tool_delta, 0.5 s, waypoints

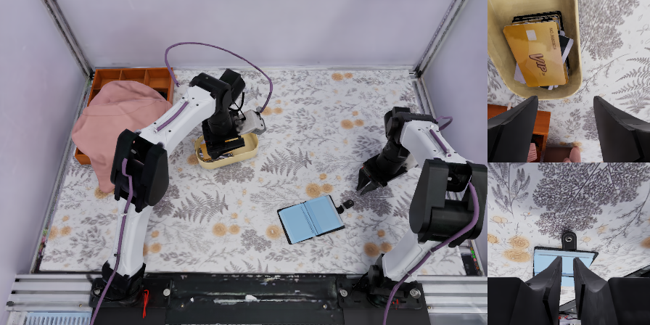R 309 897 431, -7 100 -6, 49 -2 -87, 13. L -95 866 549, 11 99 5, 20 3 -98, 57. Camera 964, -1 87 50, 100 2 0

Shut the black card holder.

R500500500500500501501 L546571488511531544493
